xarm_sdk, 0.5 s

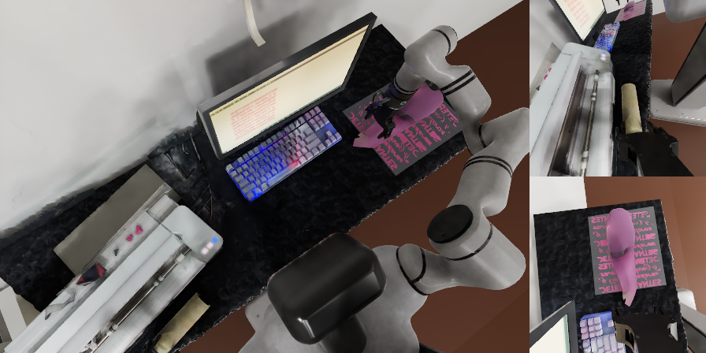R 295 -440 113, 0 1 -100, -99 12 0, 63. L 123 343 67, 37 -42 -83, -93 -22 -31, 56. Camera 127 49 934, 25 -17 -95, -55 -83 0
right.set_servo_cartesian([295.4, -439.5, 112.9, 180.0, 0.4, -96.9])
right.set_gripper_position(839)
left.set_servo_cartesian([123.2, 342.6, 66.9, -159.8, -27.9, -86.4])
left.set_gripper_position(739)

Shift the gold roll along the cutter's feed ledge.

right.set_servo_cartesian([295.5, -439.4, 112.7, 180.0, 0.4, -96.8])
right.set_gripper_position(850)
left.set_servo_cartesian([129.4, 336.9, 54.9, -159.6, -28.0, -86.4])
left.set_gripper_position(753)
